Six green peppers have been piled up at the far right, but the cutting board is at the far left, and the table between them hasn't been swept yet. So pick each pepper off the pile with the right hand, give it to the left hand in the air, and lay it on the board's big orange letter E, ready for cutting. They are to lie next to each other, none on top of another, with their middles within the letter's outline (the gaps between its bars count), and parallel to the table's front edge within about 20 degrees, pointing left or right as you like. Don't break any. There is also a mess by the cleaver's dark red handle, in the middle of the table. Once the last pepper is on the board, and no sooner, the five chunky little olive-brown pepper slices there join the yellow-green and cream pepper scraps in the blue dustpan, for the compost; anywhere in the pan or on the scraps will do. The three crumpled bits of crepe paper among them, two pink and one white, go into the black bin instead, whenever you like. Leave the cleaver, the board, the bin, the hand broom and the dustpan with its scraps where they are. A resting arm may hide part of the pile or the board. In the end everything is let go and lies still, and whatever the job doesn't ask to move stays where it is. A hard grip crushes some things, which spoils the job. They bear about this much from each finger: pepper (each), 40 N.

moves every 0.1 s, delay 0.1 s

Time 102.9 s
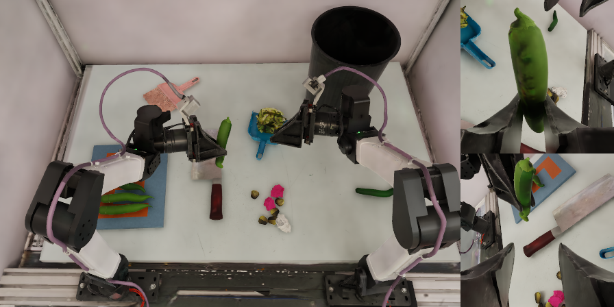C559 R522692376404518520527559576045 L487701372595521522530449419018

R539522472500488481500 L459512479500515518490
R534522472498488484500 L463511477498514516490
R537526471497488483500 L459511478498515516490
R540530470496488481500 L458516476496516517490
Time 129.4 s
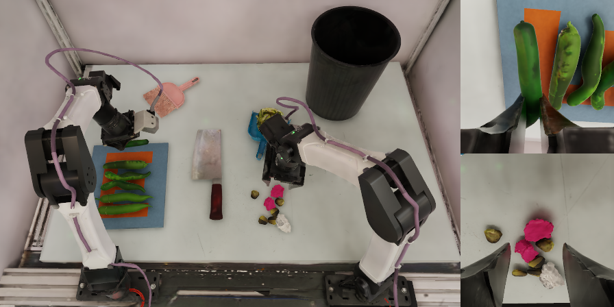C559 R527731361499597526599504486054 L416726386524597506511503401011

R504505499498502494500 L498511486494499500490
R504504499499502495500 L500510485493499499490
R504504499499502495500 L500510484493499498490
R504504499499502495500 L501510484493499498490
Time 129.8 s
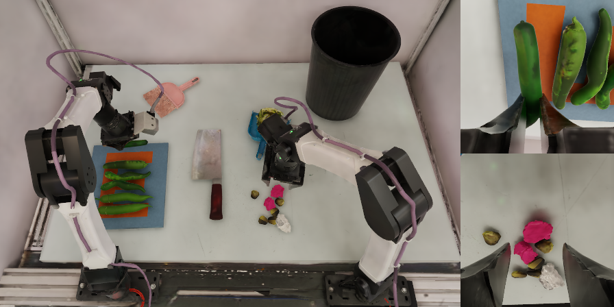C559 R527731361501597526599503485054 L415726387523597507510504401011

R503504499499501495500 L501510484493499498490
R502502499499501497500 L502509485493499498490
L502506488494499498490
L502504492496499498490
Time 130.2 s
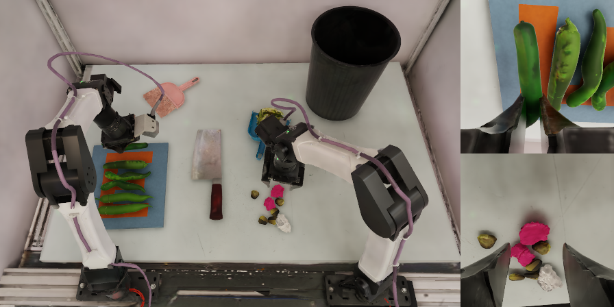C559 R527732360505597525599499484054 L415728385523597504510502401011

L502503493497499498490
L502502495
L501501497
hold
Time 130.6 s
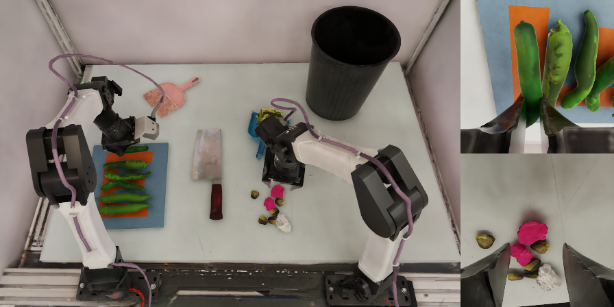C559 R528732360506597524599498483054 L416729383524597501510499400011

hold
hold
hold
hold
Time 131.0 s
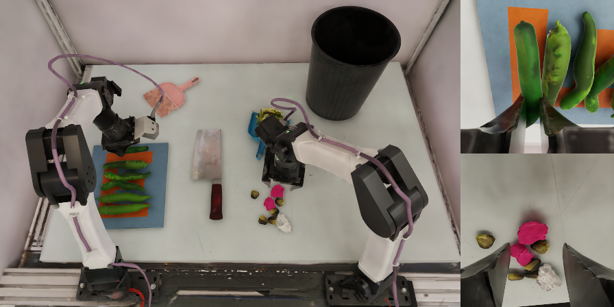C559 R528732360506597524599498483054 L416729383525597501510499401011

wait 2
R498506499500503500500 L500506502
R497512498500505500500 L499512502500499500490
R496514498501506500500 L499514503
R497517497500505500500 L499515504
R498518497500504500500 L499512507
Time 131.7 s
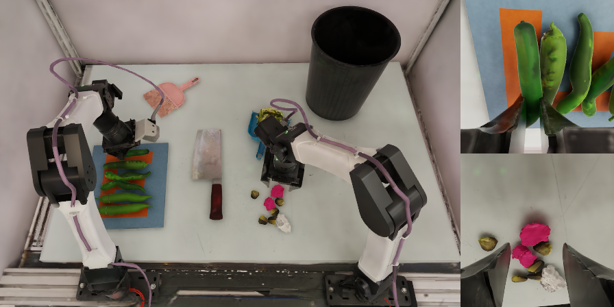C559 R527733360506597525598499480054 L416731382525597499511496401011

R501520496500503499500 L499511508503498501490
R502521495499503499500 L499510508503498501490
R502520495 L499511507
R501519495 L499511506
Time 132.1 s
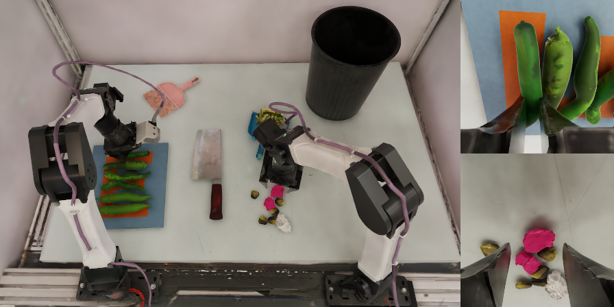C559 R526736361506597525597500477054 L416734382525597500511497401011

R501517495 L499510505
R502515495 L499507505
R502512494 L499504505
R502511494 L499502506
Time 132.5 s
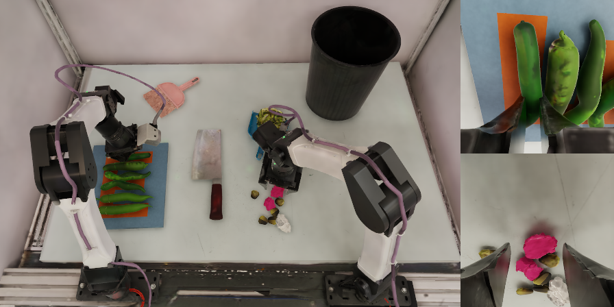C559 R526738361506597525597501476054 L416737382525597500512497401011

R503510494 L499501505
R503510494 L499501505
R503509494 L499501505
R502506497 L499501505
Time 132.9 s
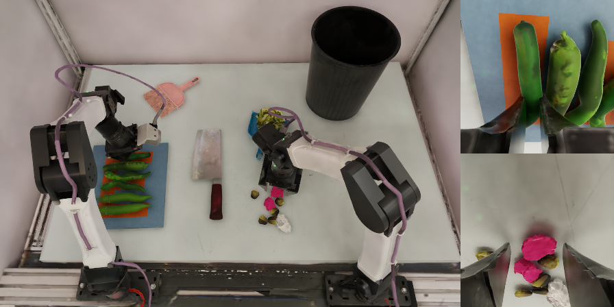C559 R526740359506597524597499476054 L416737383525597501512497401011

R500502500 L499501503
L499501502
hold
hold
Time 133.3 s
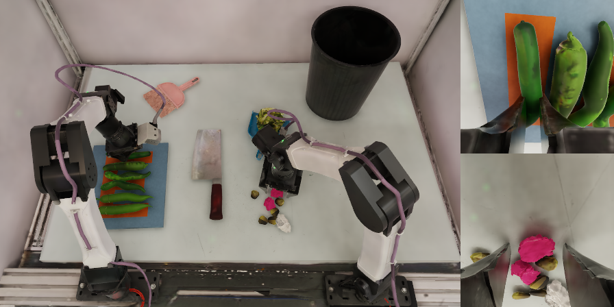C559 R526740359507597524597499476054 L416737384525597502512498401011

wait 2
R500500501501501500493 L500499500500500500516
R500500501501501500493 L499499500500500500516
R500500501501501500486 L499499500500500500515
R500500500500500500486
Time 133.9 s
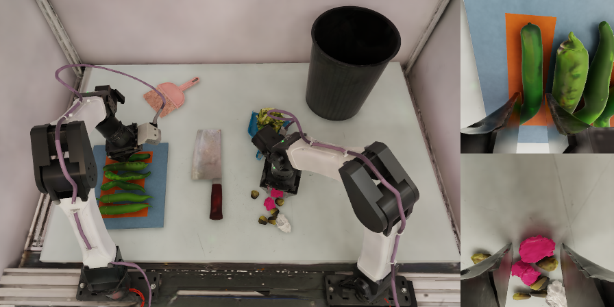C559 R526740359507597525597499475046 L416737384525597502512498401026

R500500499500500500486
R500500499499500500486
R500500498499500500486
R499500498499500500486
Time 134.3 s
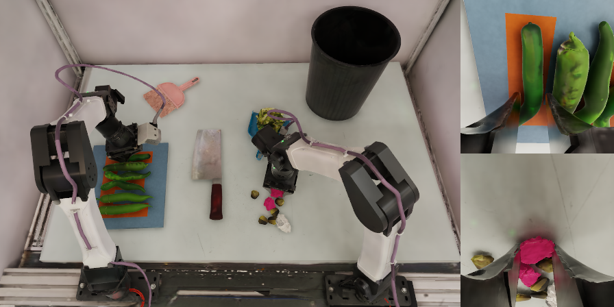C559 R527740360508596525597499475031 L416737384525597502512498401026

R499500498499500500486
R499500498499500500486
R500500498499499500493
R499500498499499500493
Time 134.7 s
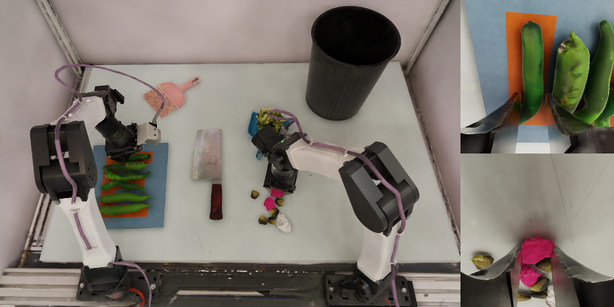C559 R527740360508596525597499475029 L415737384525597502513498401026

R500500498499500500493
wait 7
R502483500501499500490 L501486500
R504465502502499500490 L501472500500501499500
R510443508507497499490 L504457497500503492500
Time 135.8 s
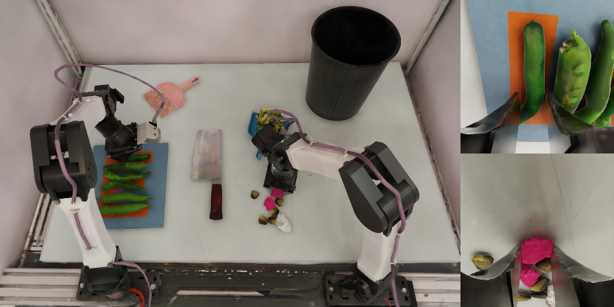C559 R527740359508597525597498475029 L415736384525597502513499401026

R514422516514496500490 L506447493500505486500
R512432518515496501490 L507459488499505486500
R522431522516496499490 L512456483499506483500
R530435523516496496490 L519452480499508480500
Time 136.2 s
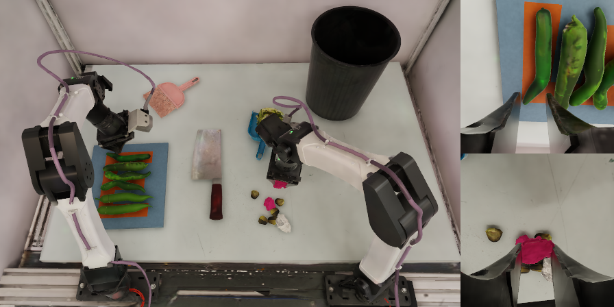C559 R527724360505595532598502478029 L414726386532595503511499401026

R539430528517496495490 L526445478501510476500
R532439525516497496490 L522454482501508481500
R533435526517496496490 L526455476501508479500
R532442523516496495490 L523468480500506484500
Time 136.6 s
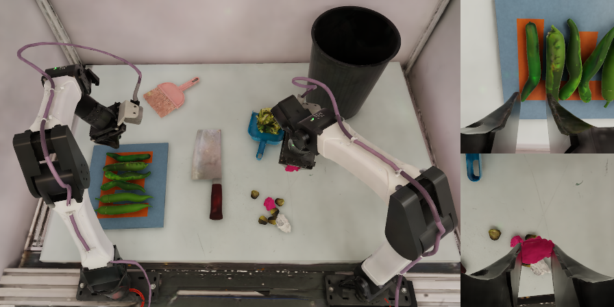C559 R535710366505591542598503480029 L417714384547588501505499400026

R533443523515496495490 L518475484500505488500
R535441524516496496490 L512481488501503492500
R528450520514497497490 L510485492501502495500
R527451520515497497490 L508486493501501496500
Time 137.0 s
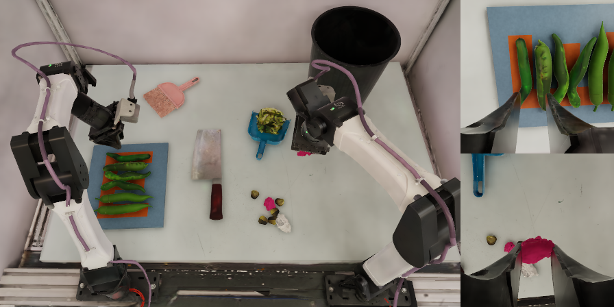C559 R542697372505586551599503485029 L420711381555584498501497400026

R527451521515497496490 L507487494502501496500
R530446524516497496490 L506488495502501497500
R527450522515498497490 L505491497
R527449523515497498490 L503496498
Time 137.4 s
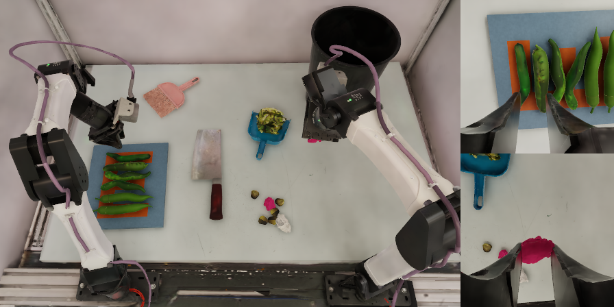C559 R548688377506581558599502487029 L422707379557582499500499400026

R527449523515497498490
R528445527516496498490 L500503500
R523453523515497499490 L499503501
R521456525514496498490 L499503501
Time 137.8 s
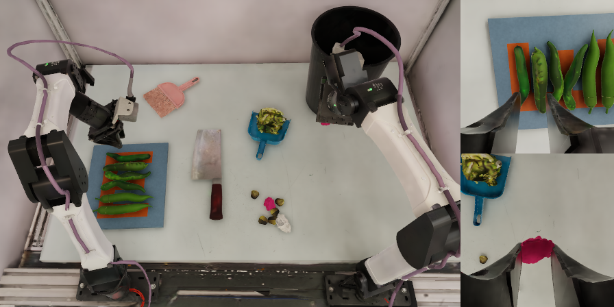C559 R554679382506576564599501488029 L422706379557582499500499400026

R521460528514495498490 L499503501
R524453536516495499490 L500503501
R521459532515496499490 L499503501
R519462537516496499490 L499503501
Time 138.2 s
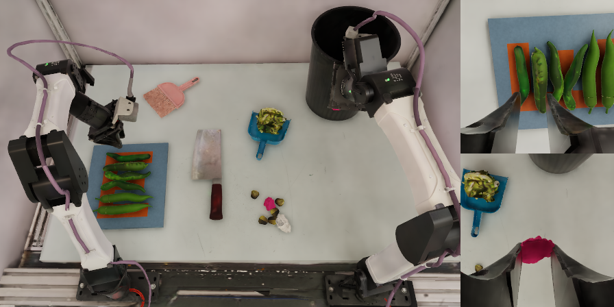C559 R560672388506572569600501491029 L422706379557582499500499400026

R517463540516495498490 L499503501
R519459547518495498490 L499503501
R518461541517496499490 L499503501
R518463543518496498490 L500503501
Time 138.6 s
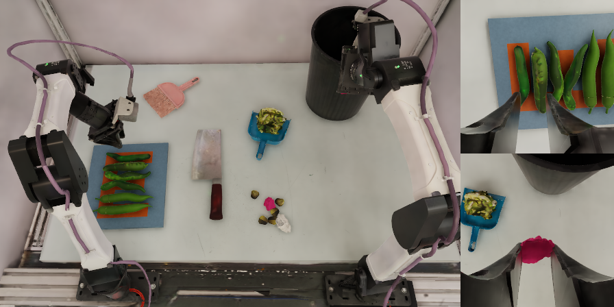C559 R564667397504568574600501494029 L422706379557582499500499400026

R516464545519495498490 L500503501
R518463553520495498490 L500503501
R517466545519496498490 L499502501
R517468546516497499490
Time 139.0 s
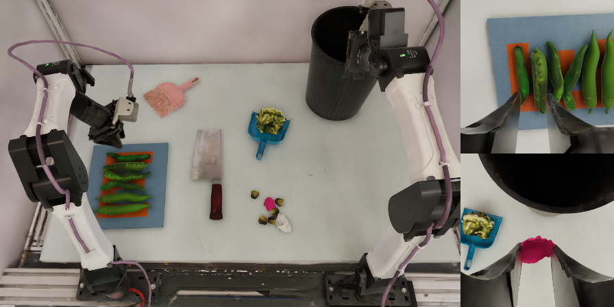C559 R568665407502562578600500497029 L422707379558582499500498400026

R516469546514498499490
R518469554514498499490
R517475542511499498490
R518487537509499498490
